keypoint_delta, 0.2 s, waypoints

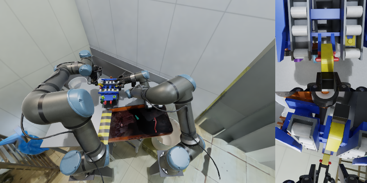R -194 733 700, -90 43 6, 5 24 -97, 40. L -367 739 695, 1 100 0, 5 0 -100, 21. Camera 951, 2 77 63, 100 -2 0

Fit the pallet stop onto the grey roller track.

R499499500501503495501499503 L500499499499500521501500479
